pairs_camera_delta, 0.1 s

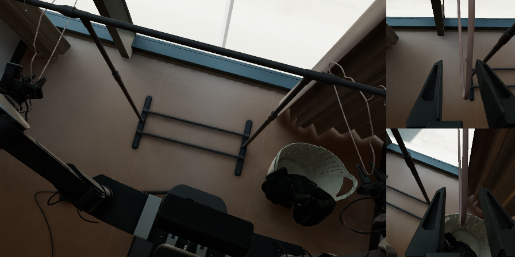R 544 120 880, -14 -80 59, 99 -16 2, 36. L -538 -174 969, 20 -62 75, 97 24 -6, 36. Camera 1821, 0 -24 -97

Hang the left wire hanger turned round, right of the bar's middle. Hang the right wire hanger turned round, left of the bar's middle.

R: position x=-2 y=-6 z=+7 rotation rx=-0.5 ry=-0.5 rz=+0.4 grip=-1 | L: position x=+1 y=-3 z=+6 rotation rx=-0.2 ry=+0.2 rz=-0.1 grip=-1
